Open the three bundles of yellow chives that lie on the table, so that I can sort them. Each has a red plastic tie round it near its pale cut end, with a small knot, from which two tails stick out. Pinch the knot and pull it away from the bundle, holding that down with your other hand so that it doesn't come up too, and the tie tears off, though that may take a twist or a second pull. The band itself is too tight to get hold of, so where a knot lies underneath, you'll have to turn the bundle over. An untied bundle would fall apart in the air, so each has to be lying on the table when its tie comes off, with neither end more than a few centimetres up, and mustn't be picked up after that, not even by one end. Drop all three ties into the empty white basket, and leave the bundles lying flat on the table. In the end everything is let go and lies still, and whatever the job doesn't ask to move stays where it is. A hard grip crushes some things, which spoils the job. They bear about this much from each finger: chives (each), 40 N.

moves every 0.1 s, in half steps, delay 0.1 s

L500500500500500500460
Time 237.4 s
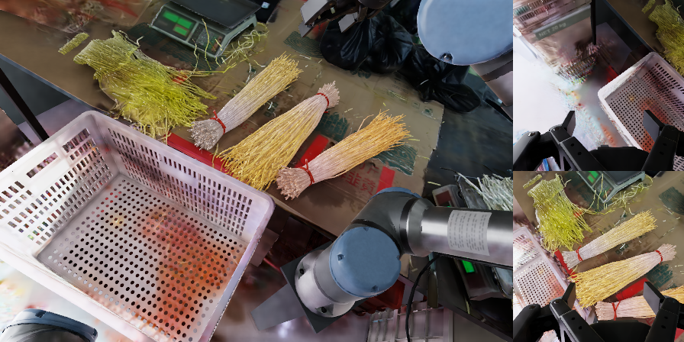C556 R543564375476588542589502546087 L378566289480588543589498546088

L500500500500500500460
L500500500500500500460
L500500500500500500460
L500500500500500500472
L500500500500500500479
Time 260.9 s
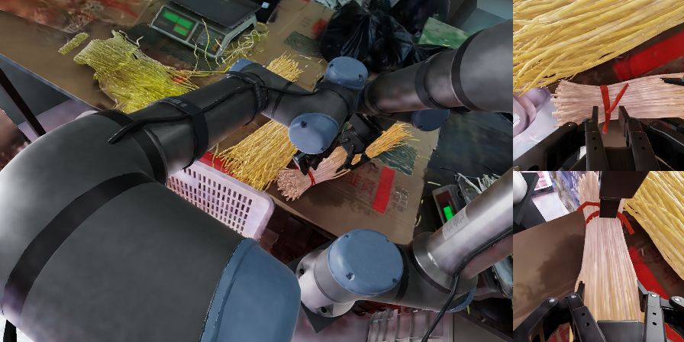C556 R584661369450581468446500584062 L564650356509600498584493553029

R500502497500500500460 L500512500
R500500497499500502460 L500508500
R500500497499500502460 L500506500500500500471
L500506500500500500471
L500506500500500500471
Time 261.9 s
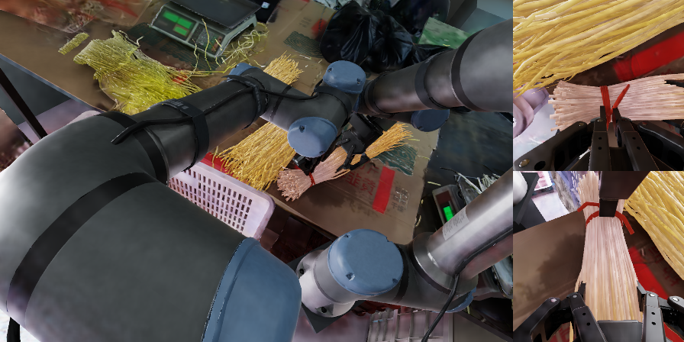C556 R584661369450581468446499584060 L564652356510600499584493553011

L497484500
L499480502
L499476502
L500472503
L501468506
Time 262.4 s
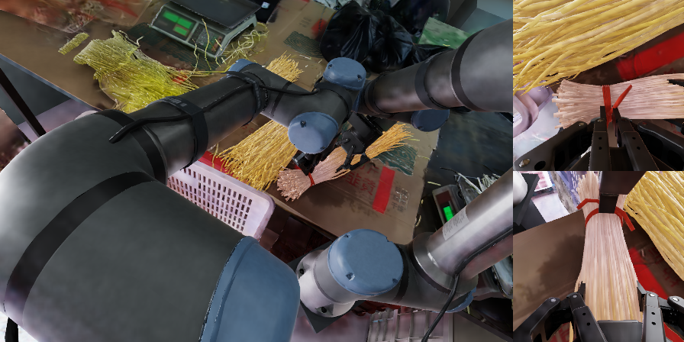C556 R584661369450580468446500584060 L563650355509600496584495554011

L503466507
L501466506
L499480502
L498480503
L498478503
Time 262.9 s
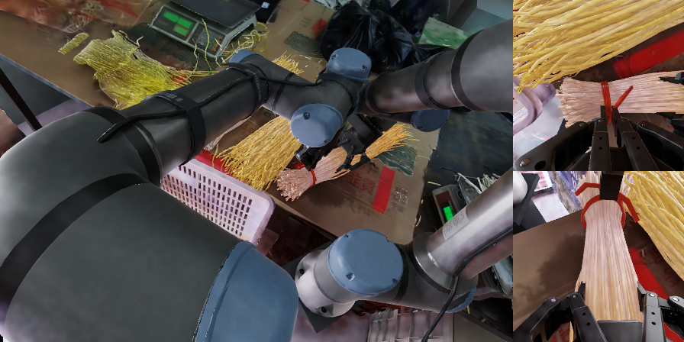C556 R584661369450580468446500584060 L564645356509600497584494553010

R502500501498500499528 L498474503
R502500501498500499528 L499470502
R502488501500500497528 L500468503
R499476502501500498522 L500466503
R499466502502500501509 L500466503
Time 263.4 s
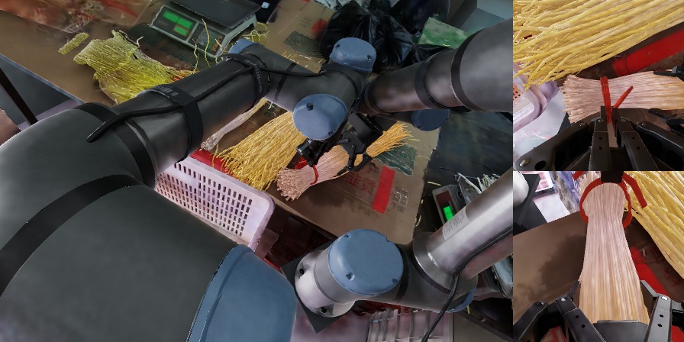C556 R584661369451581468446501584083 L563640356509600497584494553010

R500464503 L499466502
R500464503 L499466502
R500464503 L500464503
R500466503 L500466503
R500464503 L500466503
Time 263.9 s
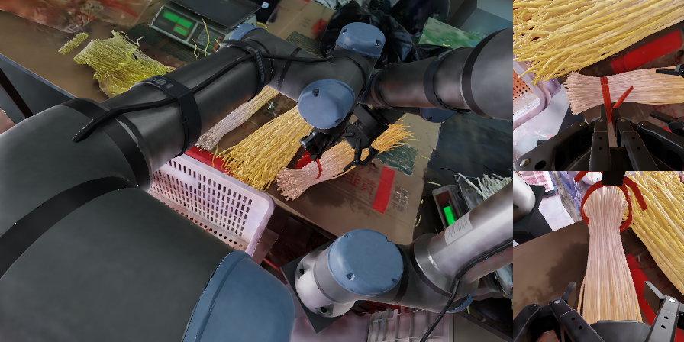C556 R584653369450580468446500584087 L563633356509600497584494553010

R500464503 L499466502
R500464503 L499464502
R500470503 L499470502
R500482503 L500482503
R499492502 L500492503
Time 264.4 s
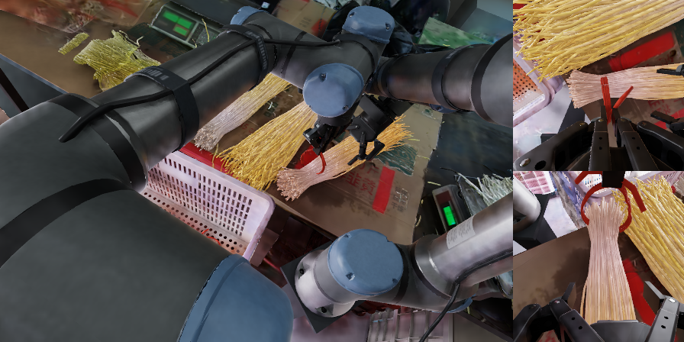C556 R584646369450580468446500584087 L563627356509600497584494553010

L499496502
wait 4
L494498501
L479498502502504501491
L455496505502510501491
L429492506502516501491
L408490505502520501491
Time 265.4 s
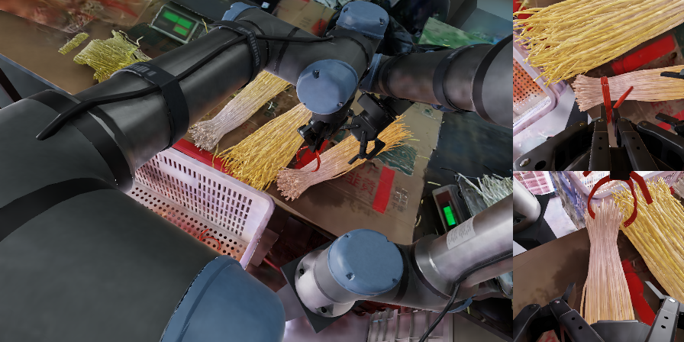C556 R584646369450580468446500584087 L558626356509600498586494550009

L390490499502524501491
L375492496500528503491
L363492488499530502491
L356496481499532502491
L353498468500534500491
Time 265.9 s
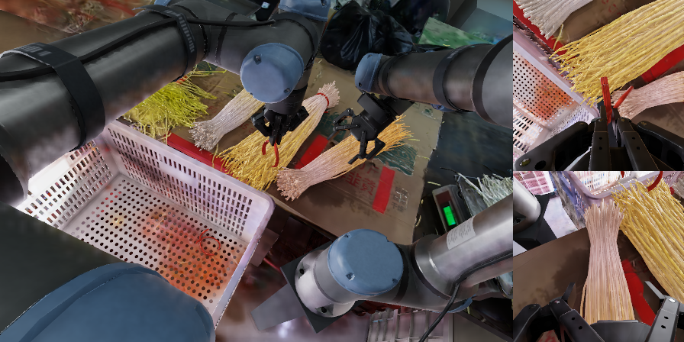C556 R584646369450580468446500584087 L531624355507600496595495531009

L355502462500536500491
L359504453500536500491
L364508446499534502491
L374510439498532499491
L383514436498532499491
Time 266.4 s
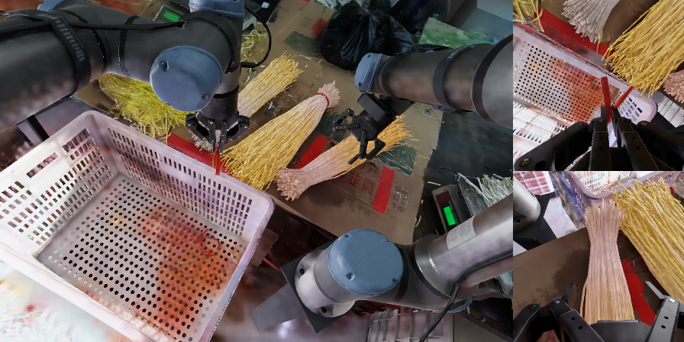C556 R584646369450580468446500584087 L498625345505600494600495504009

L399516435498530499491
L414516438498528499491
L428516446498522499491
L442514454498518499491
L460512464498514499491
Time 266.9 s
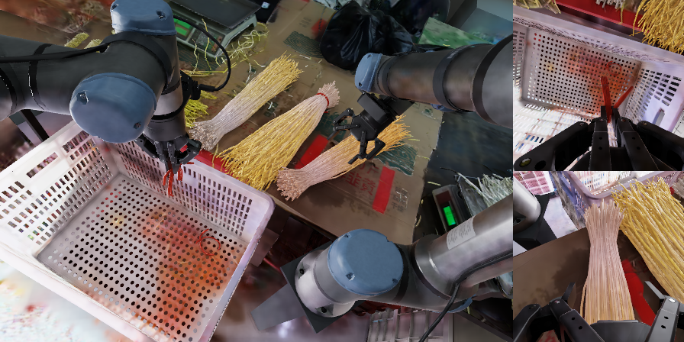C556 R584646369450580468446500584087 L477628331505600492598494482009

L475508477500510500491
L490504490
hold
hold
hold
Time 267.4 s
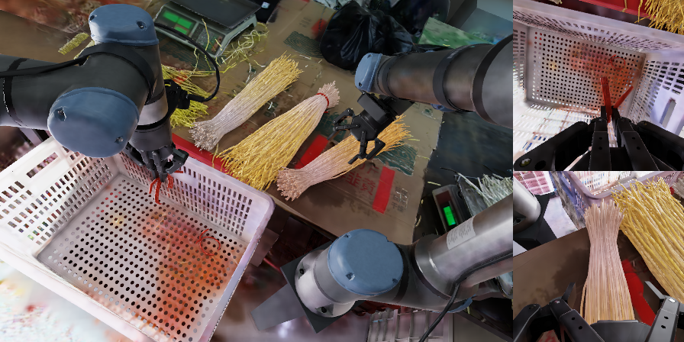C556 R584646369450580468446500584087 L472629328504600492597494476009

hold
L500500500498500499540
L500500500498500499540
L500500500500500500540
L500502500500500500540
L500502500500500500540
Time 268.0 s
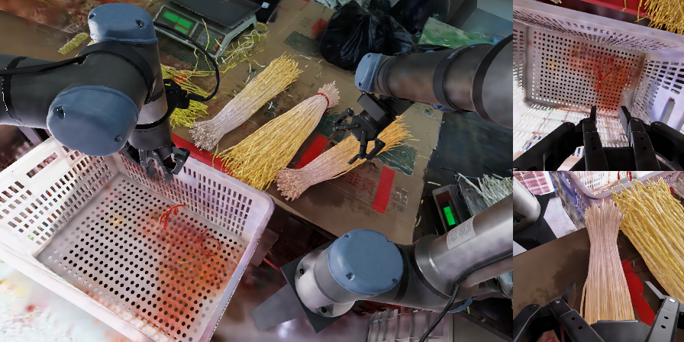C556 R584646369450580468446500584087 L472629328505600491597494477040

L500500500500500500540
L500500500500500500528
L500500500500500500515
hold
hold
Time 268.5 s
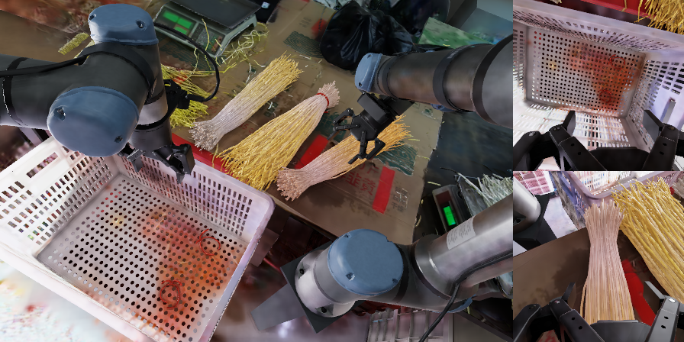C556 R584646369450580468446500584087 L472629328505600491597493477087

hold
L505498513
L518496547507504500500
L540492595513508499500
L567490644521514498500
L594490681526518499500
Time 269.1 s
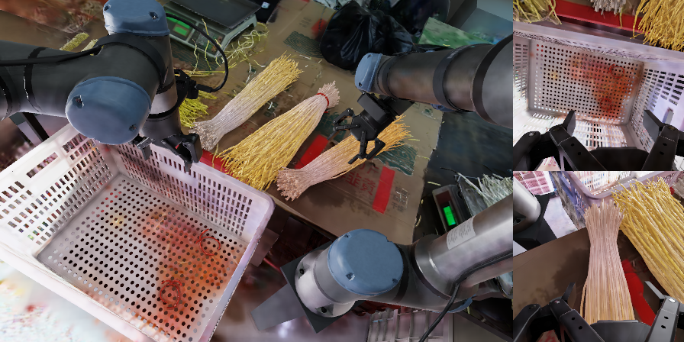C556 R584646369450580468446500584087 L477628339505600496596495473087

L624498705531522498500
L651508712532522496500
L676518710535524493500
L698530697535524493500
L709542675536526491500
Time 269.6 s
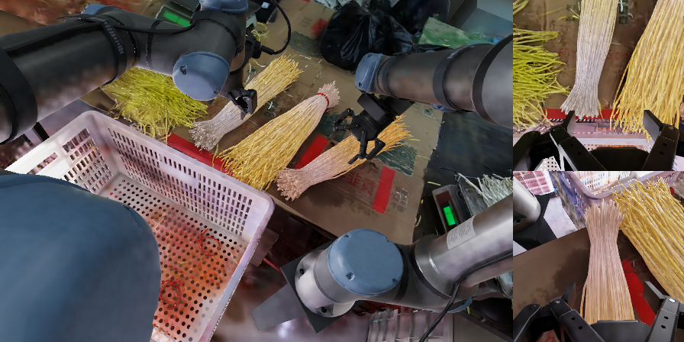C556 R584646369450580468446500584087 L509629385510597520590500456087

L713550646533524492500
L704552614531522491500
L687552583527520490500
L657550556523516492500
L622540533517514493500
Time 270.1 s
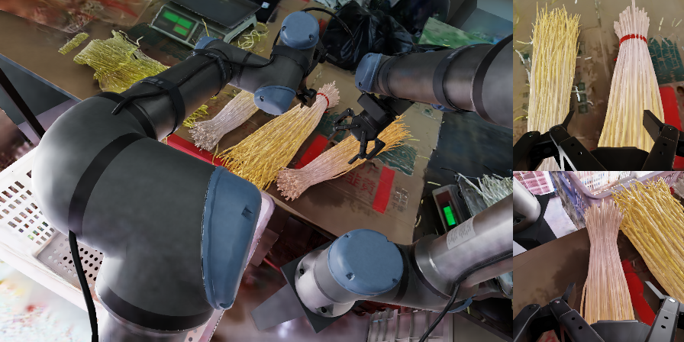C556 R584646369450580468446500584087 L555640414522588541581507442087

L576526518511508495500
L533512506
L509504501
hold
hold
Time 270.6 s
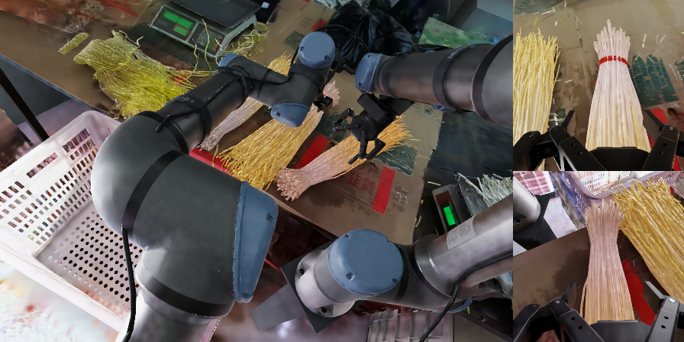C556 R584646369450580468446500584087 L568644418527585546578509438087

hold
R505498513504498501500
R519490553516496504500
R541478604535490510500
R565468645551486515500
R589460667564480514500
R607454673569480510500
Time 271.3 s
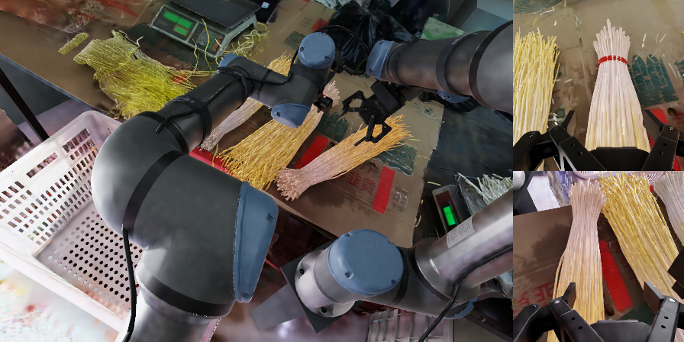C556 R593641389446583484441476577087 L568644418527585546578509438087

R619450664568478505500
R617452638562480500500
R603462606550484496500
R569476565532490496500
R532492528514496498500
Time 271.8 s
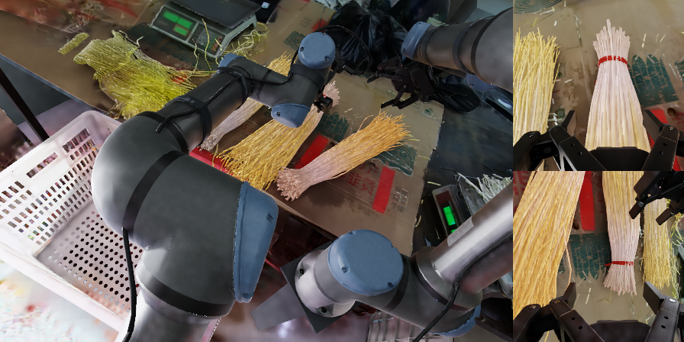C556 R617630421445582516432445548087 L568644418527585546578509438087

R508500506
hold
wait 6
R494500505 L510506500499498502500
R489500509 L520514500
R489500509 L520514500
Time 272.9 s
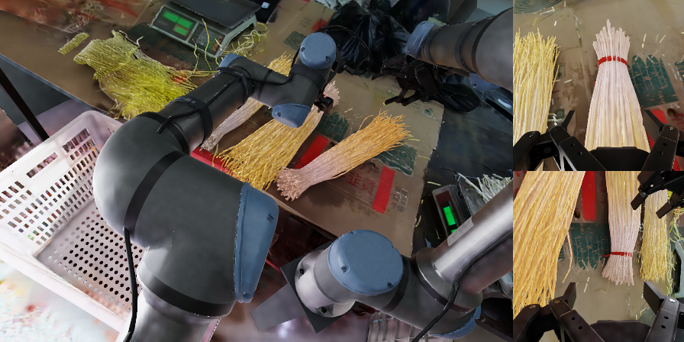C556 R619630423445581519431443545087 L569645418526585546579509439087

R493500507 L508520499
R494500505 L502526501
R494500505 L500534500
R494498505502498501500 L501538498
R494500505 L501534498
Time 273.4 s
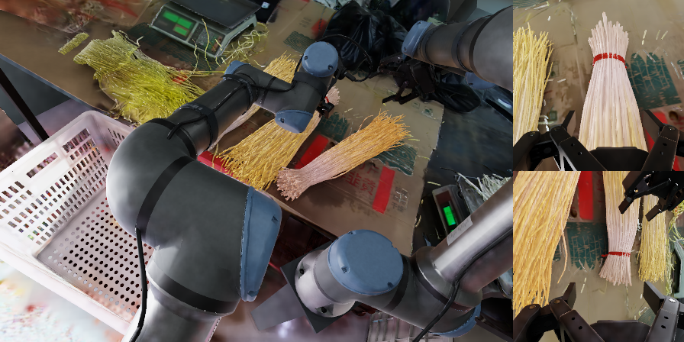C556 R618630425445581519431443545087 L571650418526585546579509439087

R494498505 L501536498
R495498506 L500532500
R490498510 L500530497
R487500515 L498528499
R483500517500500503500 L498528499
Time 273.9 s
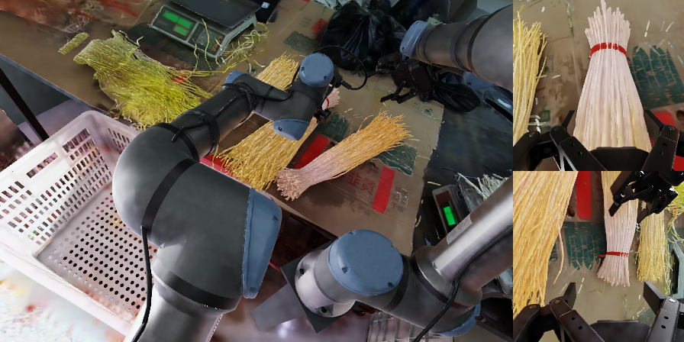C556 R616630426444581519431443544087 L572656418526585546579509439087

R484498516 L498530499
R484498516 L498524499
R484498516502498501500 L498520499
R483500517 L498514499500498500485
R483498517 L498510499500498500485
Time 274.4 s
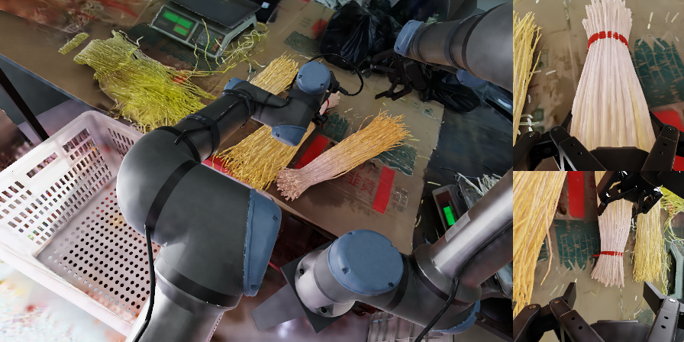C556 R613630429443580519432441544087 L572661418526585546579509439087

R483498517 L498506499500498500460
R484498516 L498504499500500500460
R483500517502498501500 L498502499500500500460
R483500517 L500504497497500500460
R483498517 L501494498501500498460
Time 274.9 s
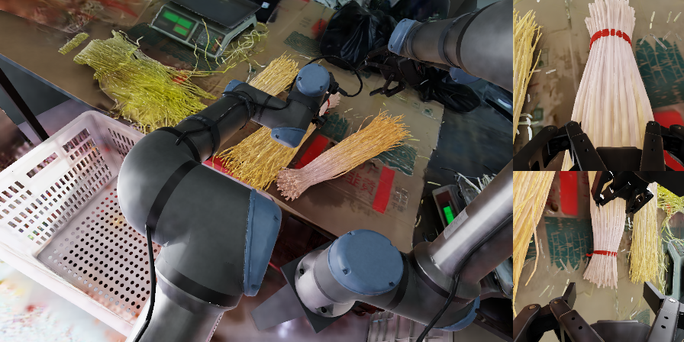C556 R609631433442580519432441543087 L572662418526585547579509440063

R484498516502500501500 L500484500505500496460
R484498516 L503474500497502483490
R483500517500498503500 L504466501487504471490
R481500516 L504460501480504463490
R483498517 L504460501481504464490
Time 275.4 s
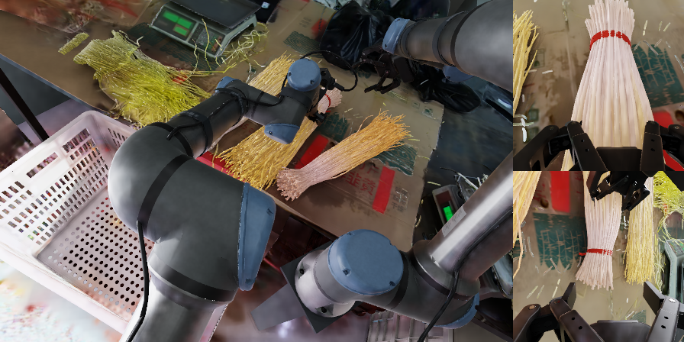C556 R605631436441579519432440542087 L572659418536583542579497439062

R482498514 L506462499481504464490
R484498516502500501500 L504462501481504464490
R484500516 L506458502480506463490
R483500517502498501500 L504460501480506463490
R483500517 L504464501480506463490
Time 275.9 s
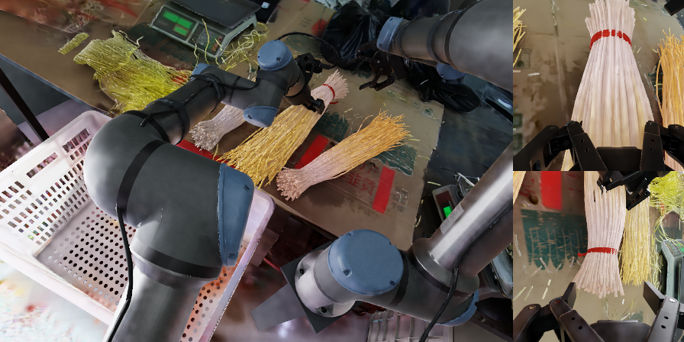C556 R602631439440578519433439542087 L574652417560575527571465439062

R483498517500498503500 L503468500481506464490
R483504513 L503474500479506468490
R484512508 L503482500476508468490
R484516506 L504490498473506469490
R485518504 L501492498473506469490
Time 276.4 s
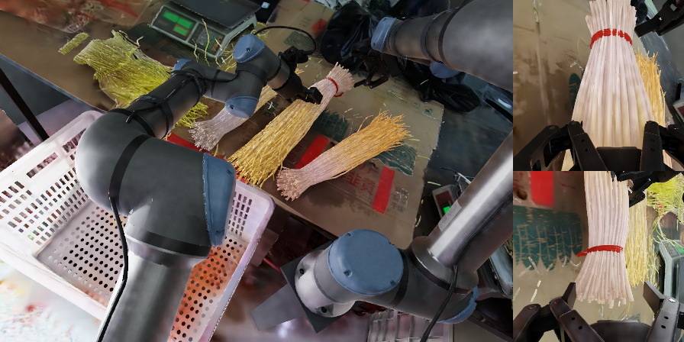C556 R598632442439577518433438541087 L574647417580560511555437445061

R485518504 L502494497472506470490
R485520504 L501492498472508470490
R485518504 L501492498472506470490
R485518504 L501492498473506469490
R485518504 L500494500482502480490
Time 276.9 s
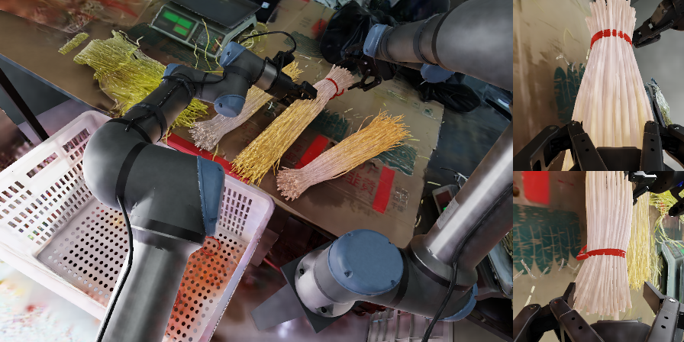C556 R595636443439577518433438541087 L575646416592539496534416459061

R484520506 L500494500494502491490
R484520506 L497494500
R484520506 L500492500
R489514505 L499492502
R490512503 L499490502
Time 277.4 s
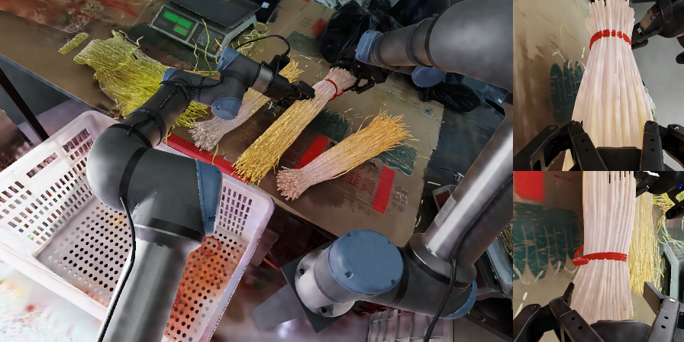C556 R591640444439577518433438541087 L575647416594533493529412463061

R490512503 L499492502
R490510503 L500492500
R494506501501500498485 L500496500
R497504500501500498485
R497502500500500500460
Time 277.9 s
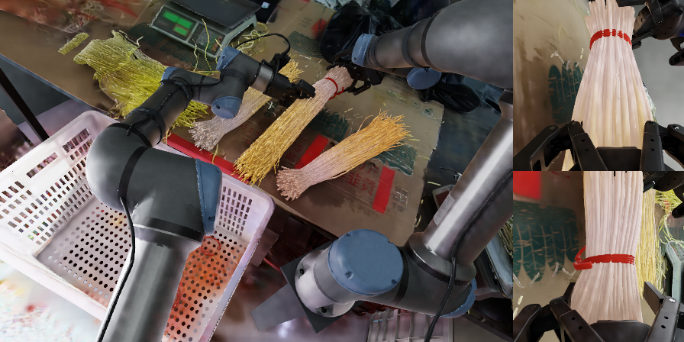C556 R590643444440577518433438541080 L575645416594533493529412463061

R499498502500500500460
R499498502500500500460
R497500500500500500460
R497500500500500500460 L501500498500500500527
R497500500500500500460 L501500498500500500527
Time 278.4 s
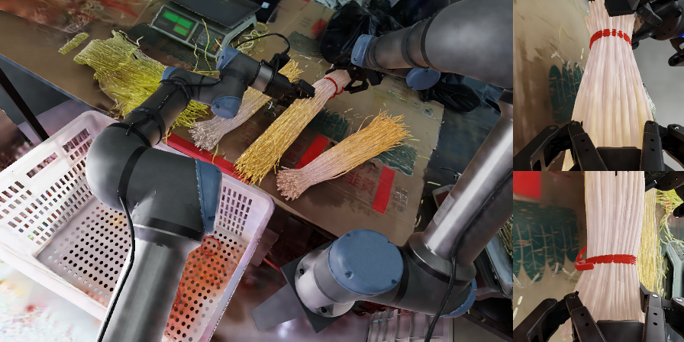C556 R590643444440578519433438541065 L575646416594533493529412463061

R500502500491502489460 L497500500508498513527
R501502498482504480490 L494504501517496527520
R504500498477504471490 L490506503525494537508
R506500499477504471490 L493504503526494536500
R506500499475504470490 L493504503526494536500
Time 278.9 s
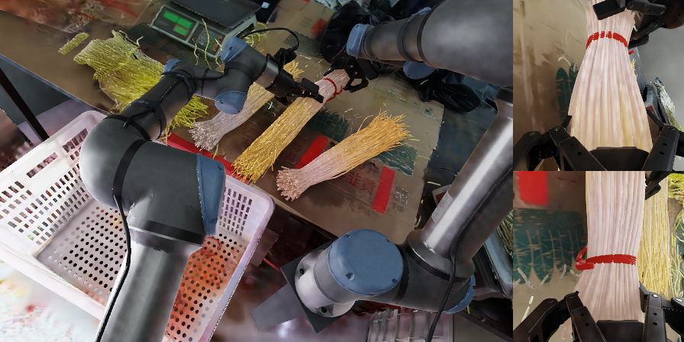C556 R590644444450586510427452549064 L574645417588548500543422454087

R504498501477504471490 L493504503524494535500
R504498501477504471490 L492504501525494537500
R506500499478504469490 L492504501523494536500
R506502499476504468490 L494504501526494536500
R506502499478504469490 L496502502527496534500
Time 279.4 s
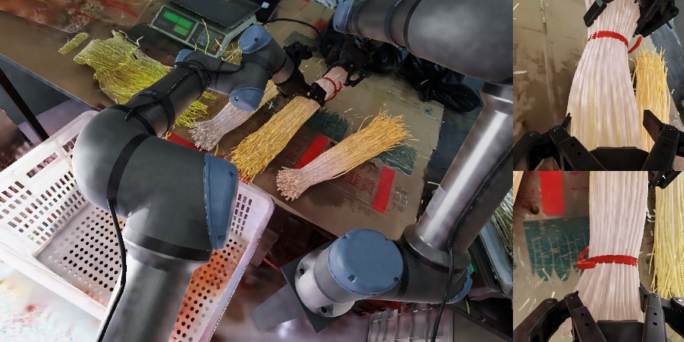C556 R591644443472596493421481558064 L573646417570570516564448444088

R506502499478504469490 L497502500527496534500
R507500497478504469490 L497502500526496536500
R506498499476504468490 L497506500526494536500
R506498499475504470490 L499504502526494536500
R503498500478504469490 L499504502527494534500
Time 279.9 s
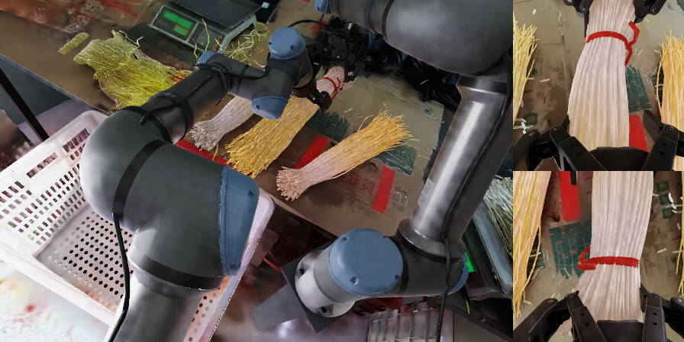C556 R592644442496597475422512561064 L572646418548581534577481439088

R503498500478504469490 L500502503527496534500
R503498500478504469490 L500504503527496534500
R506498499478504469490 L499506504525496533500
R505496496478504469490 L496510505527494534500
R504494498479504468490 L495516506527494534500
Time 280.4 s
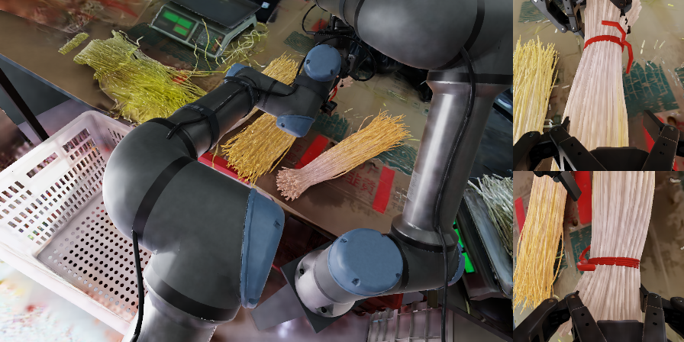C556 R593644442518589458431542559064 L572645418524581554579515441088

R503496500485504480490 L496514505516496522500
R503496500488502482490 L496514505514498518500
R503496500488502482490 L496512505516496519500
R503494500486502478490 L496512505518496523500
R504496498483504476490 L498512503511498513500
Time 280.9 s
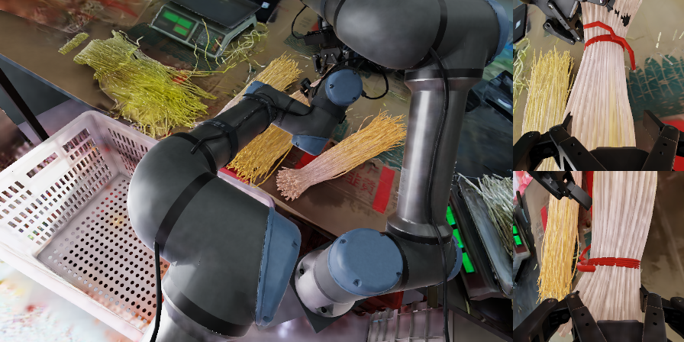C556 R593643441532579447442560555064 L572646420508574567576539448088

R504494498481504472490 L496510502
R503496500487502481490 L494512501500500500485
R502498501496500492490 L493512503499498502485
L492510504499498502485
R502496501 L497514500
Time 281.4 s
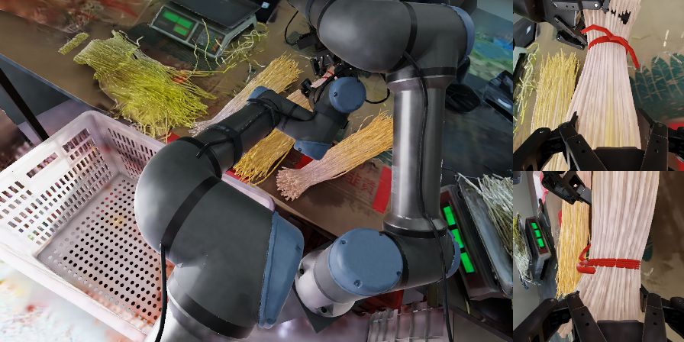C556 R594643441541568439452573549063 L571646421505572570575543450073

R500494500 L496514499
R500494500 L494514501
R500496500 L494514501500500500460
L497514500499500502460
L498514499499500502460
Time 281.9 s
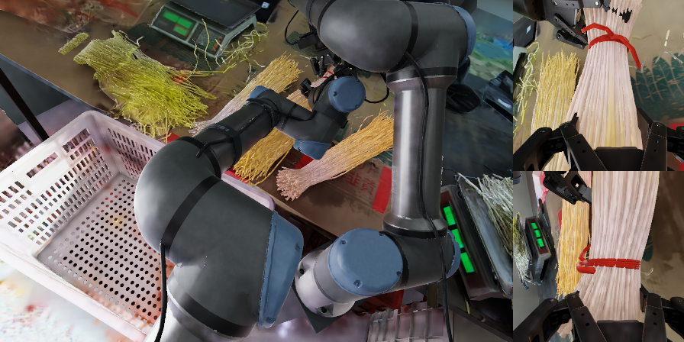C556 R594642441541568440452572550063 L570645421505571570575543451067

L502518494496502502460
L501518496497502500460
L501518496497500500460
L501518496497500500460
L501518496
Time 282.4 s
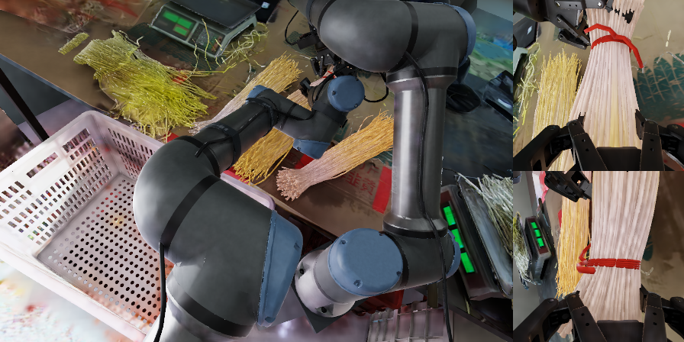C556 R594642441541568440452572550063 L570645421505571570575543451060

L501518496
L501518496
L501518496
L501518496
L501518496
L501518496
L501518496
R500498500500500500524 L501518496
R500498500500500500524 L501518496
R496492505502500504524 L501518496
